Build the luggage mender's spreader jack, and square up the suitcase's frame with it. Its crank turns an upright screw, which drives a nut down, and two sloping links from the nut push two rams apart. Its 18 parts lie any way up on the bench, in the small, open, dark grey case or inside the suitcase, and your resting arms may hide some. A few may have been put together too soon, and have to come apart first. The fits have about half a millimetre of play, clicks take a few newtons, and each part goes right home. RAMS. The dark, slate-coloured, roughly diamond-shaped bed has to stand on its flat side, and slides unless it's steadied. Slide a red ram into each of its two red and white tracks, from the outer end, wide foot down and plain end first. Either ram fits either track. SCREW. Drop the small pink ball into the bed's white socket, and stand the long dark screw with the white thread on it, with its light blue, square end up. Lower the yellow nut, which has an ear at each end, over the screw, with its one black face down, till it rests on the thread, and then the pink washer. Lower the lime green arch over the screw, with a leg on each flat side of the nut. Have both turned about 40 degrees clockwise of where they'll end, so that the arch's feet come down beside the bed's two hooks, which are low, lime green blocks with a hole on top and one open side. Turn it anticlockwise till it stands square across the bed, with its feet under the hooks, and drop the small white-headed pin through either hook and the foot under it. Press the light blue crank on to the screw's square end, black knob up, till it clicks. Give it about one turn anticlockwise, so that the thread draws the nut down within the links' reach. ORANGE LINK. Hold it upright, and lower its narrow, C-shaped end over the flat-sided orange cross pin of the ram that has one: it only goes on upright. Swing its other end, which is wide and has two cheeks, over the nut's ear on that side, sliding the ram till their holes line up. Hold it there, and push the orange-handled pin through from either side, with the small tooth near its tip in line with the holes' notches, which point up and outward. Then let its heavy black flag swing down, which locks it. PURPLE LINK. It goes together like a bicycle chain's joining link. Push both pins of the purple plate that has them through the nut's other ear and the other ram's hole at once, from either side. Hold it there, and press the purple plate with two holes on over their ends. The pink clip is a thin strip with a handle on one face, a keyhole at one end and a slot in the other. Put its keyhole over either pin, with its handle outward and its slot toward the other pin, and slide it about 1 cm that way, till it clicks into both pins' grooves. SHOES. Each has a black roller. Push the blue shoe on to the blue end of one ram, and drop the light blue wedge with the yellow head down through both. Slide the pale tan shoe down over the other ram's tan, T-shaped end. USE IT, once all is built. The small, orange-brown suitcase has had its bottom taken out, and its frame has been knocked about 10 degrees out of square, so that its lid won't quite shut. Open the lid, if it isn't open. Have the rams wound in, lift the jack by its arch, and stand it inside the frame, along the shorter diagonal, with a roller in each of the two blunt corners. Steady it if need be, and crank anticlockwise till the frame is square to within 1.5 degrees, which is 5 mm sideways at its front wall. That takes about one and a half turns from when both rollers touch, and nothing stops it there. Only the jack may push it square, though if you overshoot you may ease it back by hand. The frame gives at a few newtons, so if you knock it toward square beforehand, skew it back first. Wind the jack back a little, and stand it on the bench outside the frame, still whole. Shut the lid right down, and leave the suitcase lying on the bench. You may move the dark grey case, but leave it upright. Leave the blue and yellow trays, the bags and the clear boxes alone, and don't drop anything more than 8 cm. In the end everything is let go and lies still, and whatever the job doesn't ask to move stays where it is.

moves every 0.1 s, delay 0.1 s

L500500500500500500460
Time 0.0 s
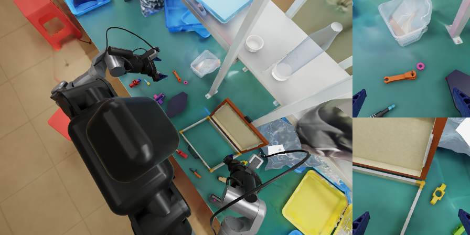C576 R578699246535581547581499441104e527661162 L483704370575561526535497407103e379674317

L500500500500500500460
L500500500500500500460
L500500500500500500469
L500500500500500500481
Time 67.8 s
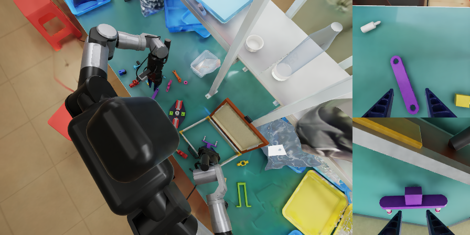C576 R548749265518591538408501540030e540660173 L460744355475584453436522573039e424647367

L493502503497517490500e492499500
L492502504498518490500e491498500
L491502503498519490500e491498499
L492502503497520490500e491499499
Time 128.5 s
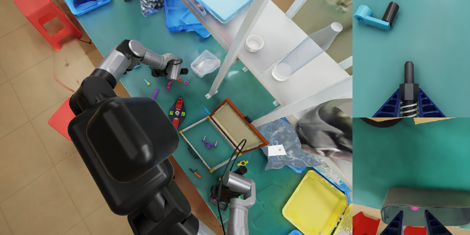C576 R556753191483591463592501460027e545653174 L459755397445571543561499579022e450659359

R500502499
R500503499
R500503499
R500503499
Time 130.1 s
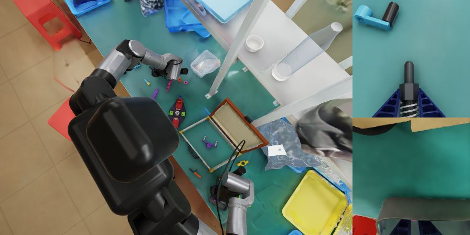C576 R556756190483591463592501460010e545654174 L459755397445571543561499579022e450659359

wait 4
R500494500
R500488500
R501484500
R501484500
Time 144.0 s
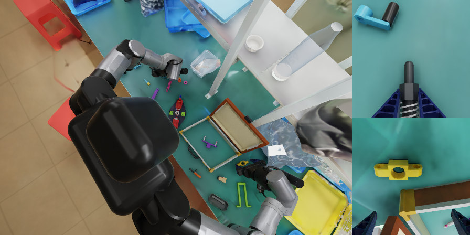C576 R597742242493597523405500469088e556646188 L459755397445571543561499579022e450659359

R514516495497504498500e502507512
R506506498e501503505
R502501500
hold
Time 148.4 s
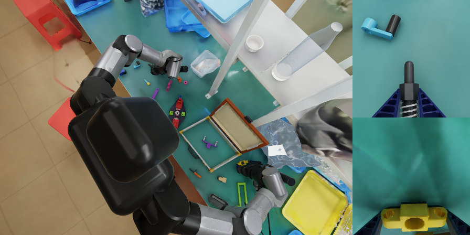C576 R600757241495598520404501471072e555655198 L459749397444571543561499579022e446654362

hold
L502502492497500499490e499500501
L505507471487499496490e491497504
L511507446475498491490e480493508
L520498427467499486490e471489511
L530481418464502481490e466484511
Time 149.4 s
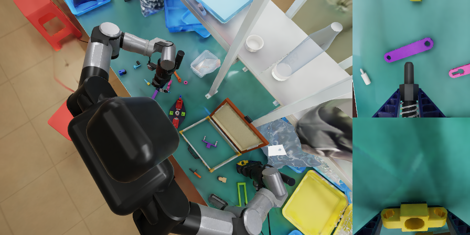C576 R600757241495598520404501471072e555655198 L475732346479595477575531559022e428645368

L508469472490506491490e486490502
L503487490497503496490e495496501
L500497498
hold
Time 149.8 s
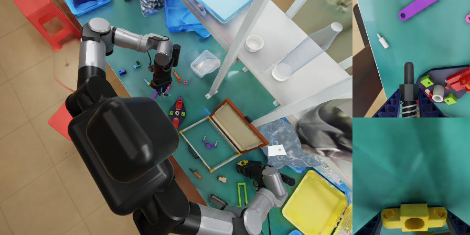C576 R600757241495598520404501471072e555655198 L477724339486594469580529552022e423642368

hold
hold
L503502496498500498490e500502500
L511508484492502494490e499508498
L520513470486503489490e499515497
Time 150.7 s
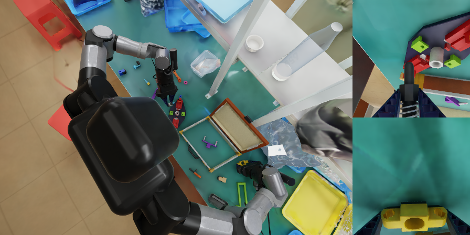C576 R600757241495598520404501471072e555655198 L493731321514581443590514542022e421651365

L529516484491493482490e493521490
L522514491494493487490e494516492
L512510497497495492490e496510495
L504505499499498497490e498504498
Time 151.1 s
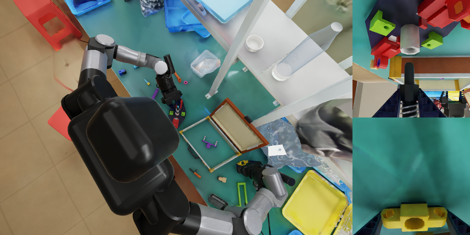C576 R600757241495598520404501471072e555655198 L503736316535570438587499549022e419658363

hold
hold
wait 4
L499501501
L498503502
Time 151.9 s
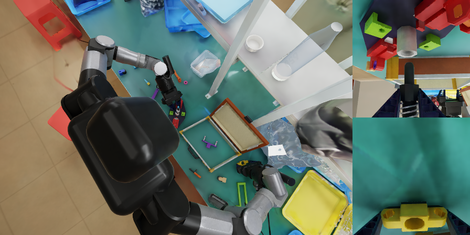C576 R600757241495598520404501471072e555655198 L503736316536570438587499549022e419659362

L497504503501500501490
L496504503
L497502502
hold
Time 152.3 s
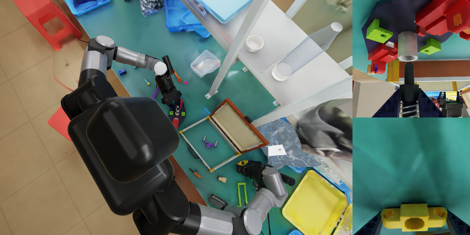C576 R600757241495598520404501471072e555655198 L502737317535571439587499549022e419659362

hold
hold
hold
L498500501
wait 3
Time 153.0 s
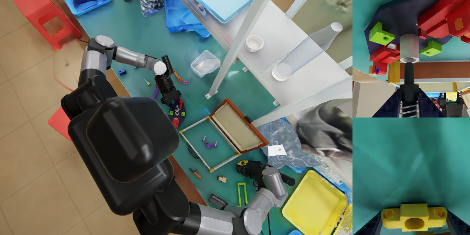C576 R600757241495598520404501471072e555655198 L501738317535571439587499549022e419659362

hold
L501500499
hold
L501503499
L501507500
L500510500
L499510500
L499509500
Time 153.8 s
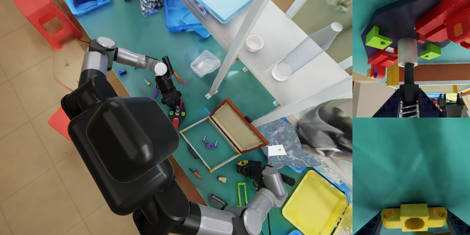C576 R600757241495598520404501471072e555655198 L502740317535571439587499549022e419660361

L500508500
L499507500
L499506500
L499507500
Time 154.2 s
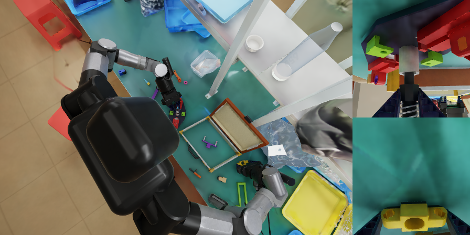C576 R600757241495598520404501471072e555655198 L502743317535571439587499549022e420662360

L500507500
L499505500
L499503500
hold
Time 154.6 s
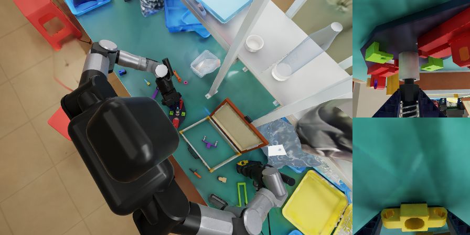C576 R600757241495598520404501471072e555655198 L502744317535571439587499549022e420663360

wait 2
L500501500
hold
L500500500
L500499500
L500499500500500500514
L500499500500500500509
L500499500500500500507
hold
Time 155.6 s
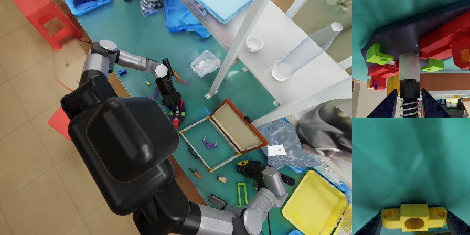C576 R600757241495598520404501471072e555655198 L501744317535571439587499549030e420663360

hold
hold
L499489504
L496478508
L498463508501500499510
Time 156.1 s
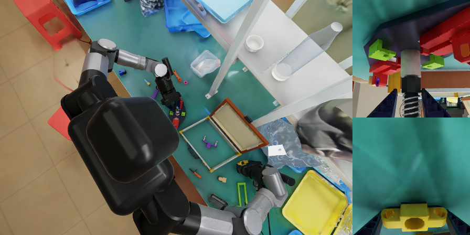C576 R600757241495598520404501471072e555655198 L500740319535571439587500549030e419659362

L499453504500500500510
L501445500500501499506
L501443499
L501441498
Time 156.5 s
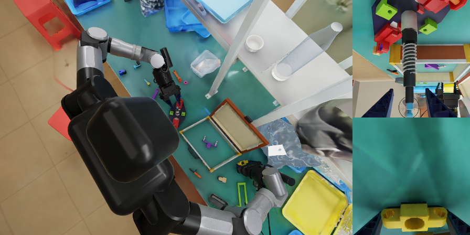C576 R600757241495598520404501471072e555655198 L500720320535571439587500550039e415647366

L501441499
L501465500
L501489500
hold
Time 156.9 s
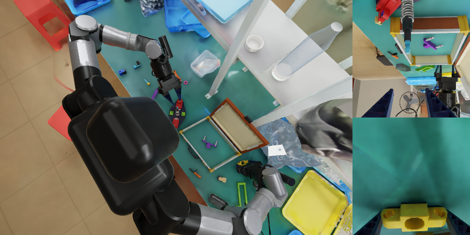C576 R600757241495598520404501471072e555655198 L500705320535571439587499549039e412638367

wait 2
L501502501500499501500e500501500
L503507507501496503500e503503500
L507515515502493505500e506506500
L510522522503490508500e509508501
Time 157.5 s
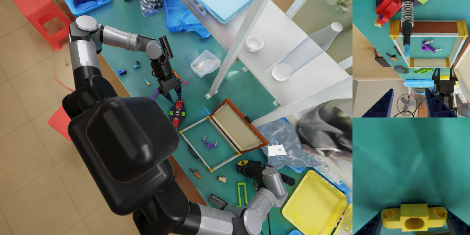C576 R600757241495598520404501471072e555655198 L501708322535573442584502554039e414639367

L512527528504487510500e512510501
L514531534505484511500e514512500
L514535538506482512500e516513500
L513536540506480513500e519514499
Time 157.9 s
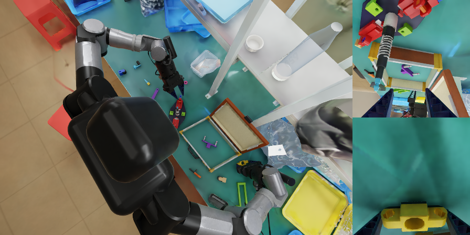C576 R600757241495598520404501471072e555655198 L507721336534583455569510572039e419644367

L513536542507479513500e520513499
L512536543507479512500e521513498
L510534543508478512500e522512497
L508531542508478511500e521511497
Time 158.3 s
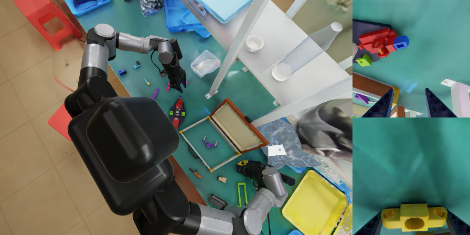C576 R600757241495598520404501471072e555655198 L511736353529592475540512591039e427649367

L508526539508480508500e520509497
L506522536508482507500e518508496
L506517532508484506500e517507496
L505513526507487504500e514505497
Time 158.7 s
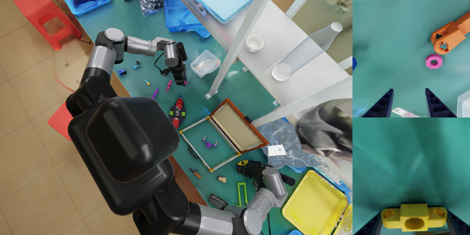C576 R600757241495598520404501471072e555655198 L514745368523597493513504599039e434652365

L503509519505491503500e510503498
L501505511503495502500e506502498
L501502505e502501499
hold
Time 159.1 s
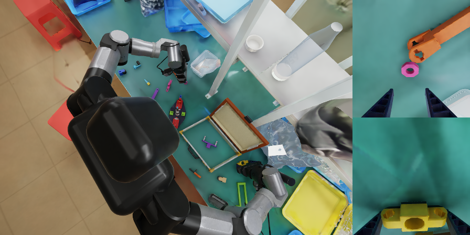C576 R600757241495598520404501471072e555655198 L515747373521598500505499600039e438654364

hold
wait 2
L499507500500501500500
L499513500500502499500
L497515499
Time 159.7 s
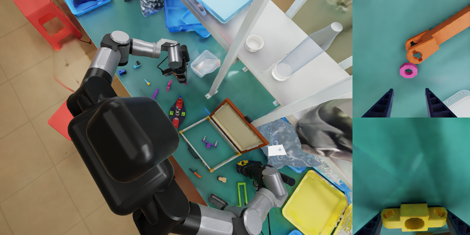C576 R600757241495598520404501471072e555655198 L516750373521598500507499600039e438654364

L496513500500501500500
L498508500
L499507500
L500506499
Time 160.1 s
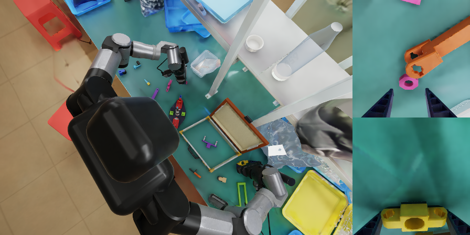C576 R600757241495598520404501471072e555655198 L515753373522598499507499600039e438657363

L499507499
L499506500
L499507500
L500507500
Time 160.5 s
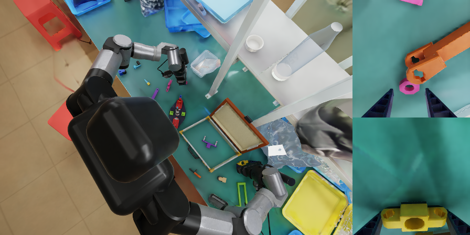C576 R600757241495598520404501471072e555655198 L515755373522598499507499600039e439658362

L499505500
L499503500500500501461
L499501500500500500461
L499500500500500500475
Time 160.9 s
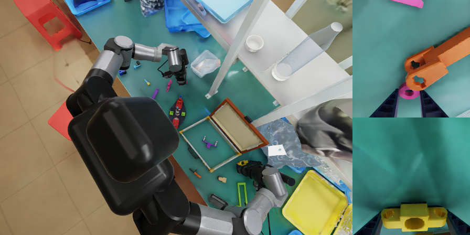C576 R600757241495598520404501471072e555655198 L515756373521598499508499600023e440658362

L499500500500500500478
L499501500499500500478
L499501500499500500478
hold
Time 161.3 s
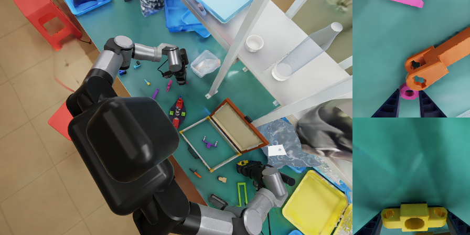C576 R600757241495598520404501471072e555655198 L515756373521598499508500600023e440658362

hold
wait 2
R500494500
R500488500
R501485499
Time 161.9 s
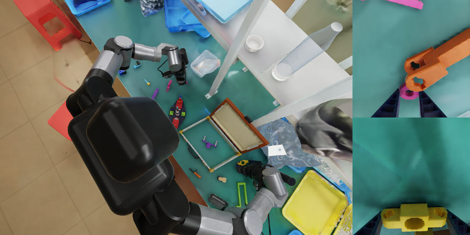C576 R600754242495598520404501472072e555654197 L515756373521598499508500600023e440658362

R500486499
R500490499
R500496500
hold
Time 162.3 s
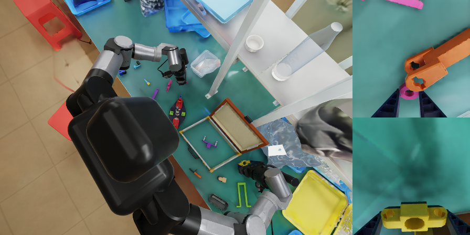C576 R600751241495598520404501471072e556651195 L515756373521598499508500600023e440658362

hold
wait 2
R499497501501501500490e499499496
R494488504503501502490e499495490
R488474506505501504490e499489483
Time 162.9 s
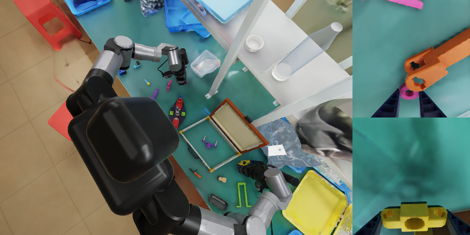C576 R599749242494597522404500472072e556650192 L515756373521598499508500600023e440658362

R483461509506500505490e498484477
R477451510506499505490e496480474
R471444509505497505490e495476472
R466440504503495505490e493473473
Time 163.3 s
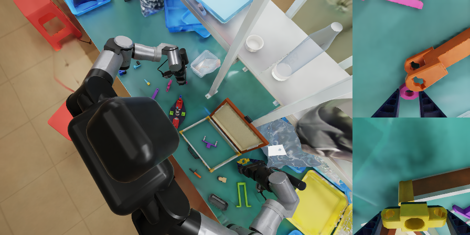C576 R590730245486595529404495471072e554642183 L515756373521598499508500600023e440658362

R463440500501493504490e492471474
R461445495498492502490e491470477
R461453491496491501490e490472480
R464463489496492500490e491475484
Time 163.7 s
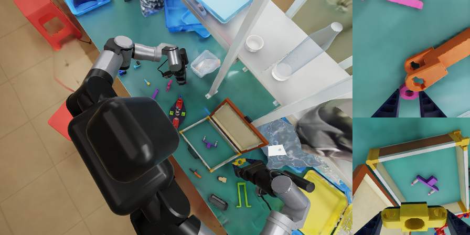C576 R574707243479595525408490462072e551631174 L515756373521598499508500600023e440658362

R472474490496494499490e492481489
R482486493497496500490e496488494
R492494497e499495498
R498499499
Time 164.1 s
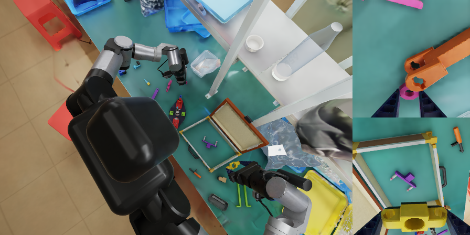C576 R567700240478596520410489457072e549625170 L515756373521598499508500600023e440658362

hold
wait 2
R499501503e501502502
R496506512e504509506
R491512524501501502490e508518512
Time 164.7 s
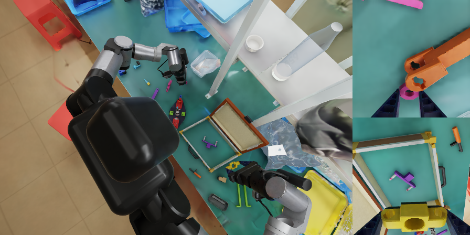C576 R566701242479596520410489458072e550628172 L515756373521598499508500600023e440658362

R484517536502501504490e512525520
R480519548502501505490e515530529
R473520559501500504490e517532539
R465519567500498503490e516531549
